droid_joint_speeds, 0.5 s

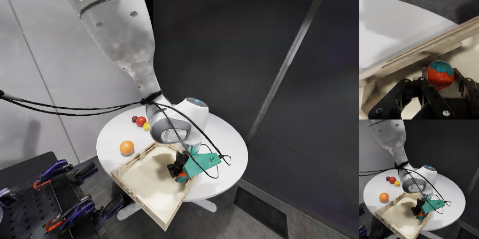R joints -25 36 -5 -121 8 155 -101, 486 -280 25, -1 1 -100, -91 41 2, 40. Camera 194 -424 476, 74 48 -47, 58 -80 11

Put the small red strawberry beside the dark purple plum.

[0.31, -0.30, -0.01, -0.18, -0.05, -0.09, 0.33, 0.99]
